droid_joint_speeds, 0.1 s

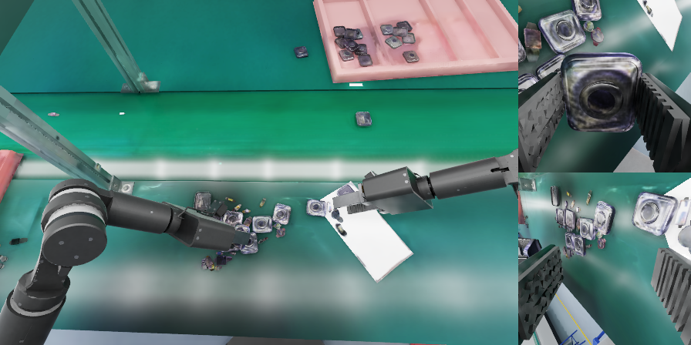R joints -67 87 90 -80 53 99 7, 543 -121 107, 0 75 -66, 4 -66 -75, 55. L joints -105 -92 122 -106 -40 92 -22, 478 106 107, 1 -66 -75, -39 -70 60, 40. Camera 367 45 636, 43 3 -90, 2 -100 -2

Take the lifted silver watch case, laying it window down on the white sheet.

[-0.39, 0.31, 0.61, 0.06, 0.64, 0.13, 0.18, 0.24, 0.19, -0.03, -0.21, 0.10, -0.58, -0.65, 1.19, 0.69]
